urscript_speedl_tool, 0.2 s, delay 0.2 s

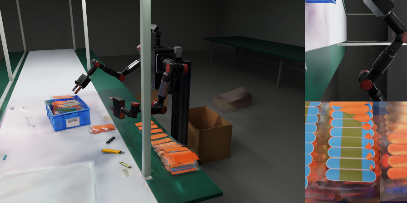R -648 687 2132, -62 70 -35, -49 0 87, 70. L -309 695 1865, -62 -1 79, 1 -100 -1, 70. Base. Head 0 48. Camera 925, 0 34 94, 100 0 0

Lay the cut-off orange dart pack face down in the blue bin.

speedl(in_tool([-0.017, 0.081, -0.166, -0.04, 0.01, 0.04]), a=5) # right
rq_move(0) # right
speedl(in_tool([0.000, 0.000, 0.000, 0.00, 0.00, 0.00]), a=5) # left
rq_move(0) # left
set_base([0.000, 0.000, 0.00])
set_head([0.00, 0.00])
